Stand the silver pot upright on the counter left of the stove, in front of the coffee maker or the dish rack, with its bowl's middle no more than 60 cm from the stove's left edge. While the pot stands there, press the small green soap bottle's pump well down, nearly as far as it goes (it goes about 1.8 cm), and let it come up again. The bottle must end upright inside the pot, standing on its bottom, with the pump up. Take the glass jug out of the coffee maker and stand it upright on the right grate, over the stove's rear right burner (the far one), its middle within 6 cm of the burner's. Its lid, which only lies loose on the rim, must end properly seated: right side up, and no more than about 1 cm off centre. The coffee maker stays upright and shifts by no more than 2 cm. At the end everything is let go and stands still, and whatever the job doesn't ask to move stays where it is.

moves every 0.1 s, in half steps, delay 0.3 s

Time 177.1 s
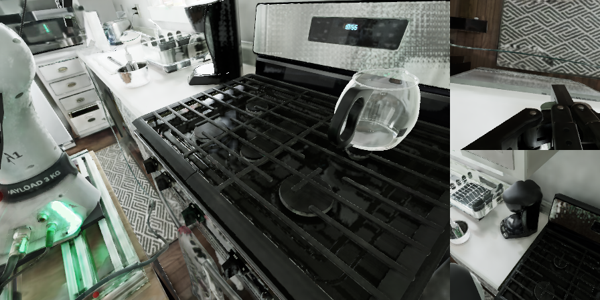C537 R352518481483597483430500571001e397444377

R500496503
R500496503
R526498499506492495500
R551500496513486490500
R594504485520476483500
R633506469527468478500
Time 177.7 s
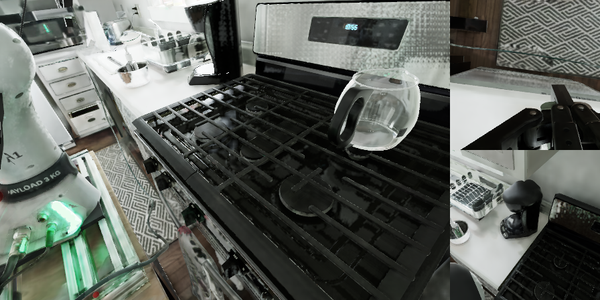C537 R353518481483597484429500571001e397443376

R661508448525464474500
R677510430523464470500
R681514415517466468514
R680518407512468467505
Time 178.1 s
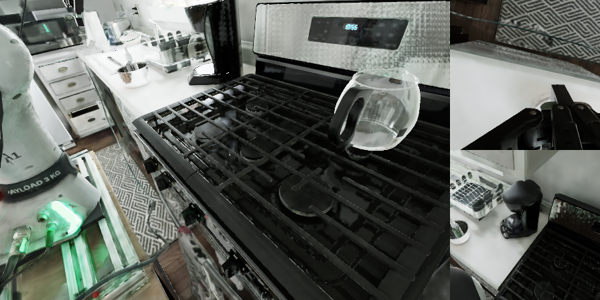C537 R367519484493600493420498561001e397440371

R674524398502472467508
R669526394496476469500
R663528389487480470510
R658530389482484471505
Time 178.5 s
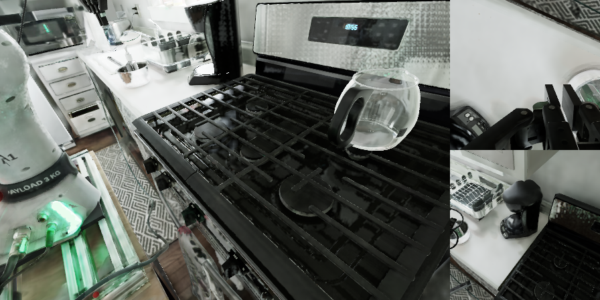C537 R392521476509600500412508547007e397435359

R655530389478486473510
R651530388475488474506
R649530384472488474511
R649528381471488476506
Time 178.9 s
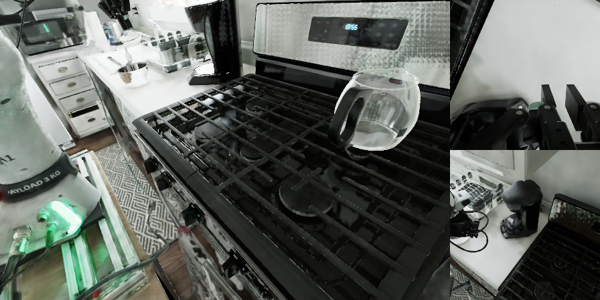C537 R417525464525597494411525539019e397433352

R644526378467488480510
R640526373465488484505
R635526369461486488507
R632528367456486492500
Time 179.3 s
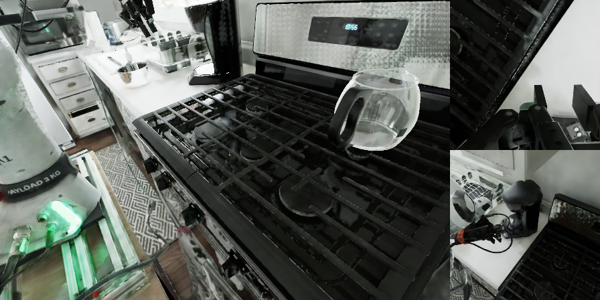C537 R439531452538591483414542530031e399432350

R626530365452486497500
R622534367449486502500
R618540366446486509500
R615544363442486514500
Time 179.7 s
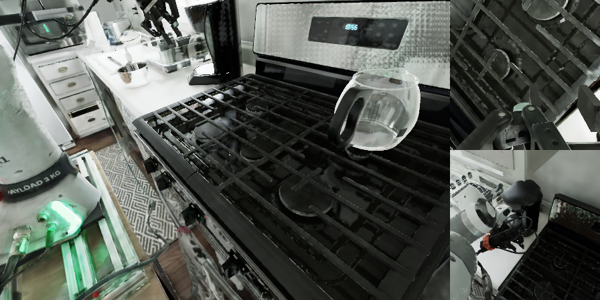C537 R461534435546583468416552515039e402432350

R612544364440486517500
R610544363437486520500
R608542366437486520500
R608540369437486520500
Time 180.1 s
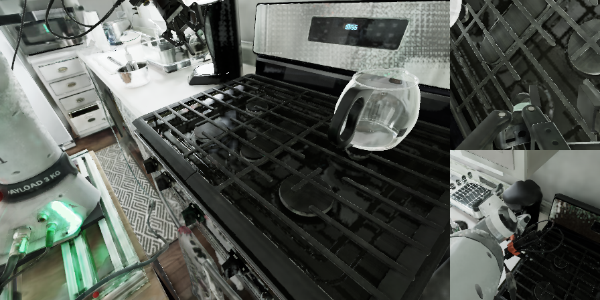C537 R480540417546573450414551494039e408434353

R609538371437488520500
R610538373436488522500
R612538374436490522500
R612538374436490522500
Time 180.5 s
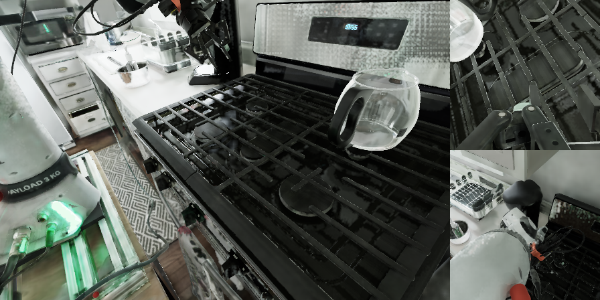C537 R497546397546558433412539473039e416438359

R611536375437490520500
R612536377437490520500
R606534382438492519500
R599532387441494518500
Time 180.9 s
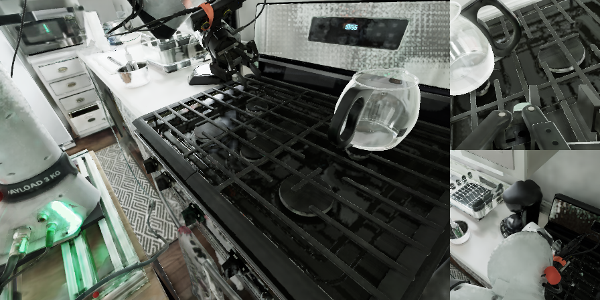C537 R514552379548538421412521457039e427444366

R582526407451496516500
R566518425459498514500
R539506452474500511500
R518496473484502508500
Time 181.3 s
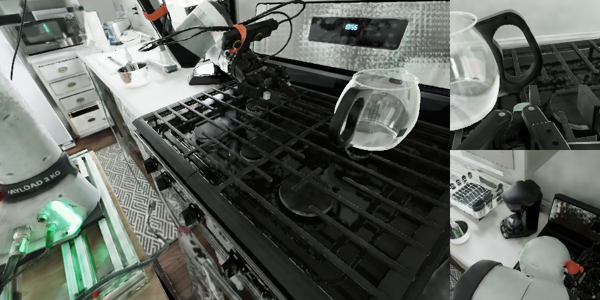C537 R530558363551518416414501448039e437452371

R504490485491504506500
R500486487494504505500
R497486488495504504500
R494488485495504504500
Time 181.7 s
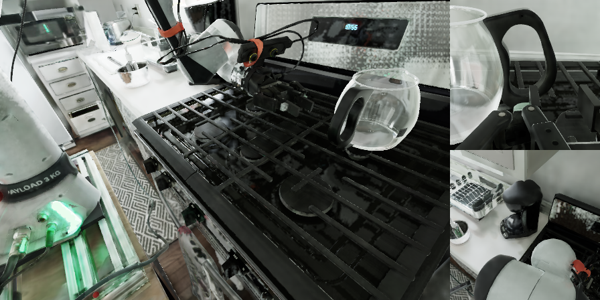C537 R535561358552511415415494447039e442457373

R494492485
R494494488
R494498491
R495498494
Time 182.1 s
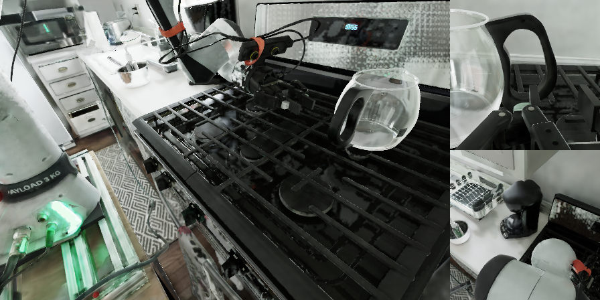C537 R536559358551510415415492448039e442458373

R494500495
R492500497
R494500498
R494500498
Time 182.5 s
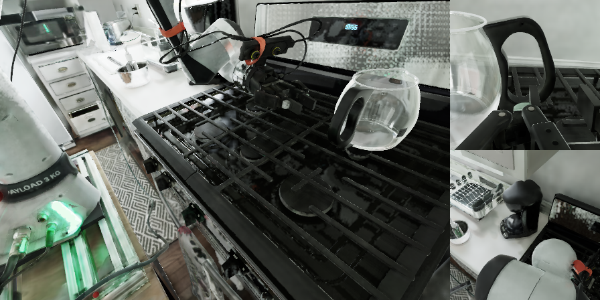C537 R536559357551510414415491449039e442458373

R496498499
hold
hold
hold
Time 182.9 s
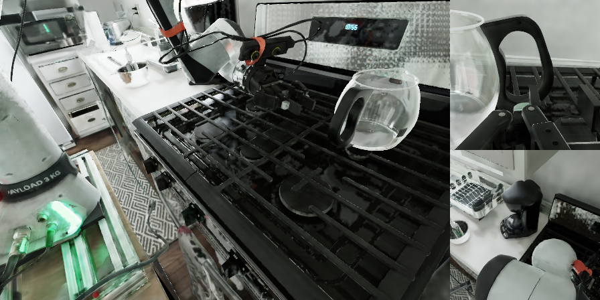C537 R535559357550510414414491449039e442457373

hold
hold
hold
hold
hold
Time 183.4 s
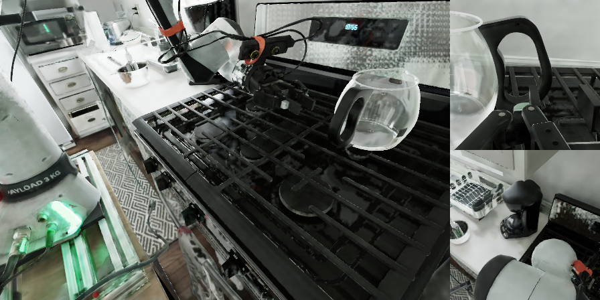C537 R535559357550510414414491449039e441457373

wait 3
R512508481
R523514462
R535518444
R547522430
R550522433
R548522439
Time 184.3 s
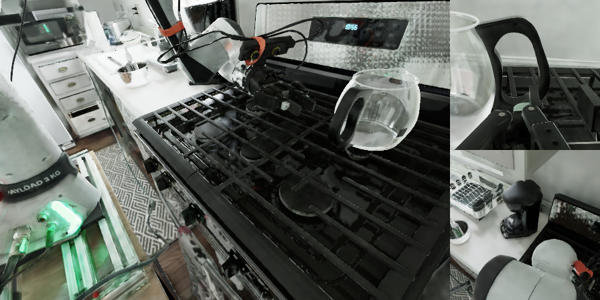C537 R536559353549510413414491450039e442457372

R546520449
R542520457
R539520462500494497500
R538520463500494497500
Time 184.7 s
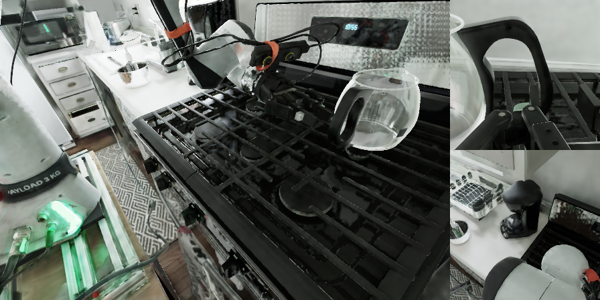C537 R541560343548511413414490451039e444457369

R531518476500496497500
R524516485
R519514494498496496500
R520514500498494496500
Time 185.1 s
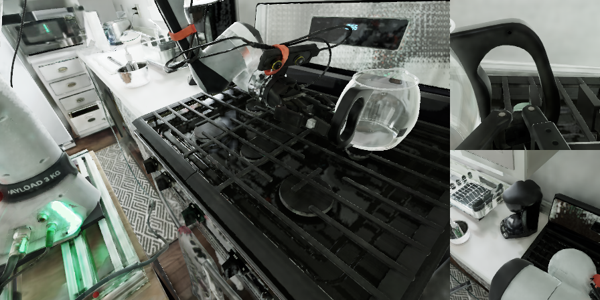C537 R544561338548512413414490451039e446457367

R520514500498494496500
R519512502499494494500
R516512499501496496462
R512510497501498496462
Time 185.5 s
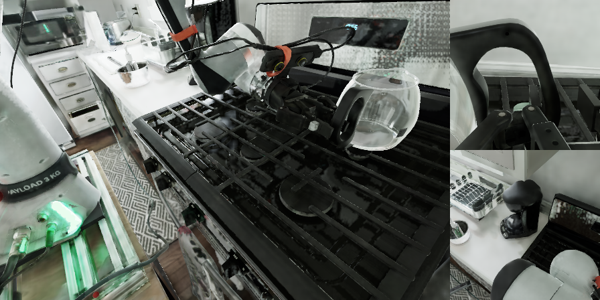C537 R545561337549511413414489450039e446458367

R511504498501500498466
R507500500501500498476
R503500500500502500483
R500504500499502502484
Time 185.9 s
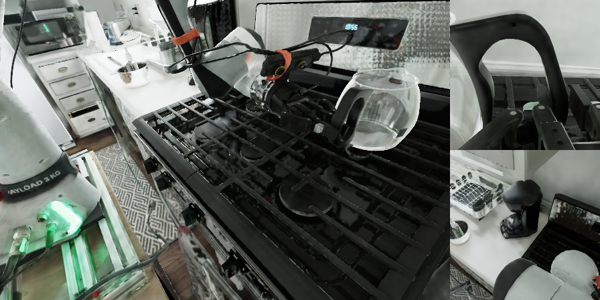C537 R546563337551510415415491448018e447459367

R498504499499502502484
R498504499499502502484
R498504499
R498504499
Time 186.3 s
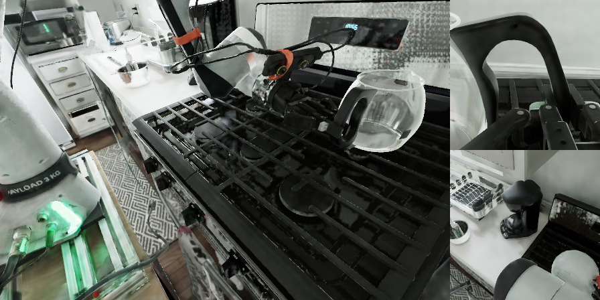C537 R547563337551510415415492448016e447459367

R498504499
R498504499
R496486502
R492470507
R490446510
R486424515
R481406518
R476396519
R474408515
R471424508
R469442502
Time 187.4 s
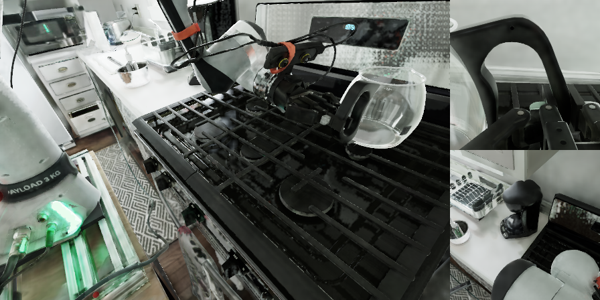C537 R548557339551511415415490448016e446456366

R468454499
R474460501
R485468504
R495476504
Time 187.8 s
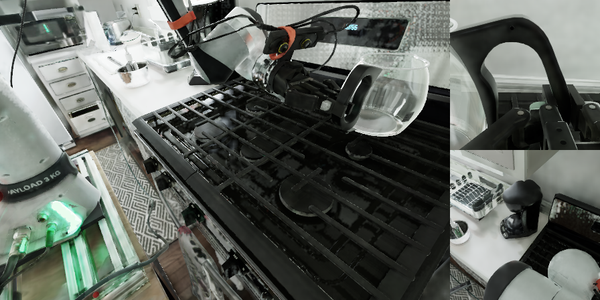C537 R546552340550510414415490449016e443453365

R502488501
R503496500
R506504499
R506506499
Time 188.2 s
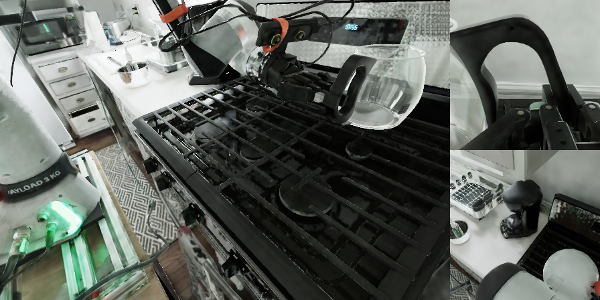C537 R544548340550510414415491449016e440450364

R506506499
R499506504507500508490
R494506511514500515490
R483506522524500528490
R476500532532498534490
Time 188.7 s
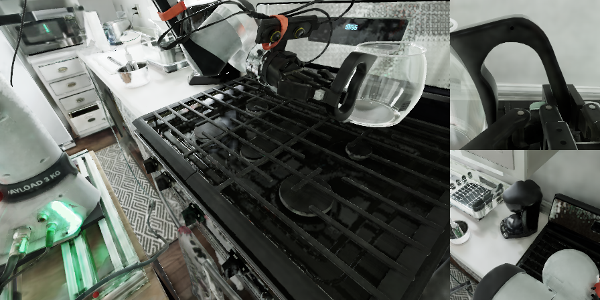C537 R544547340550510414414491449016e439449363

R465492544538498539490
R456490549540498540490
R446490559542498541490
R439494564542498541490
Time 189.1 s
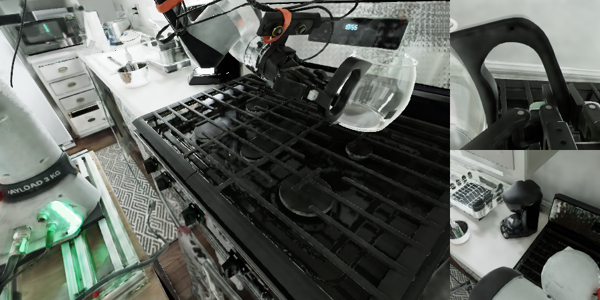C537 R541549344545528415415483449016e436446360

R436496572542496541490
R435496576542496541490
R434496581542496541490
R435496584541498538490
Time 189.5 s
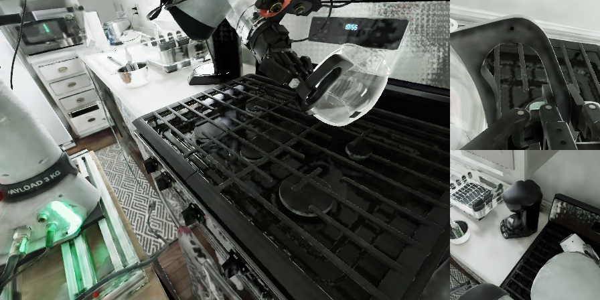C537 R531548353535553422419475447016e429440354

R438496586541498538490
R443496590541498538490
R449496592542500537490
R454494591542500537490
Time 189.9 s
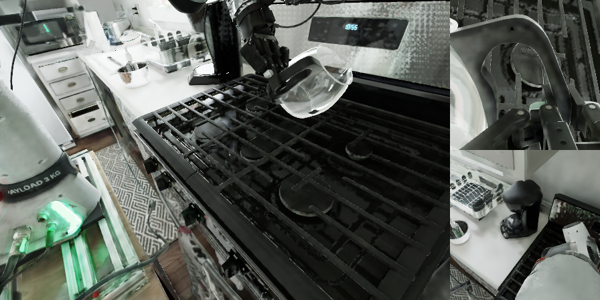C537 R519548365519573434424468443016e423437350

R457492588541502536490
R459488584540502537490
R462488581540502537490
R466486579540504537490
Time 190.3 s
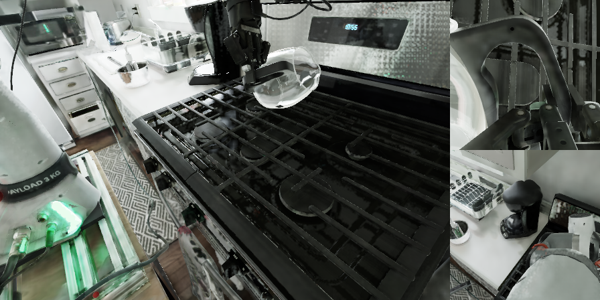C537 R507549378501587451430466437016e420435348

R472488574541504536490
R478488569541504536490
R487492560542504537490
R495494554542506537490
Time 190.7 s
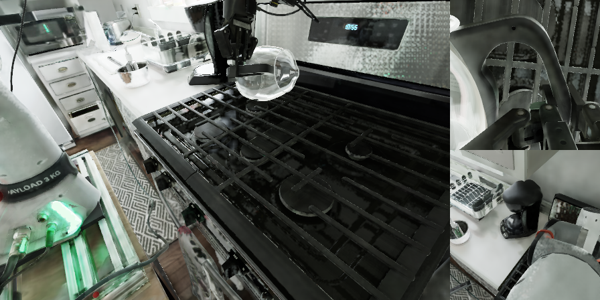C537 R497548389481593469436465432016e420435348

R505500546542506537490
R514504538542506537490
R524508528542506537490
R531510518544508535490
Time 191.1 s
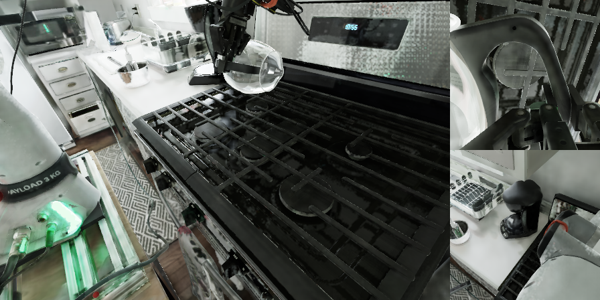C537 R491547397462592490440467427016e423436347

R540512510544508535490
R544514505545508534490
R544514501546508535490
R544514501546508535490
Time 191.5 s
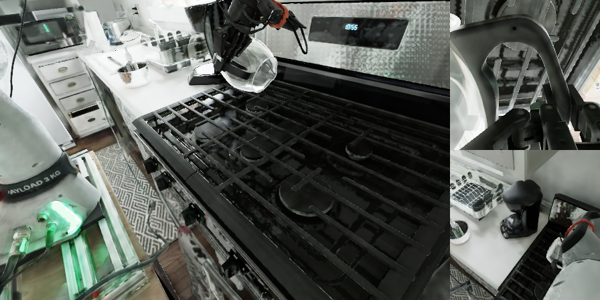C537 R490547399445583510443471423016e430439347

R544514501548510533490
R546514499548510533490
R542514497549510532490
R542514494549510532490
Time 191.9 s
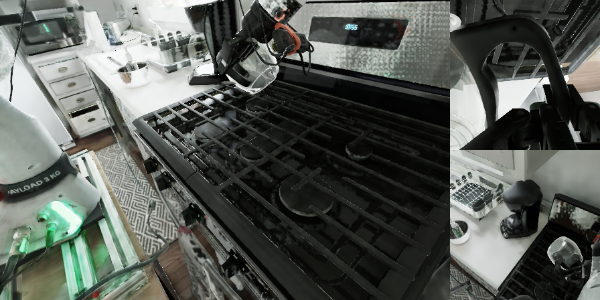C537 R492548398432567529444478420016e439444346

R540514493549510532490
R540514493550510530490
R539516492550512530490
R537516490553512530490
